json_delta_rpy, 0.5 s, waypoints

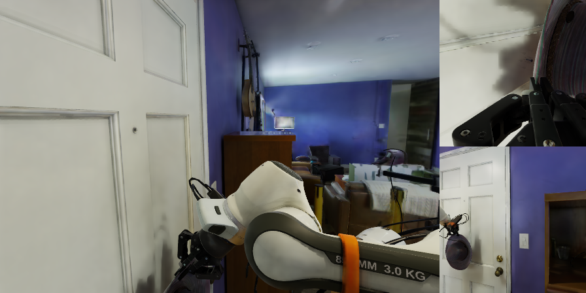R -270 397 -253, -16 65 -74, 12 -73 -67, 7. Camera -623 96 101, 87 47 -13, 47 -88 -3

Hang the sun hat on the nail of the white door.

{"arm": {"position": {"x": -12.5, "y": 60.5, "z": -6.7}, "rotation": {"roll": -0.2, "pitch": -0.7, "yaw": 0.5}, "grip": 0.00}}
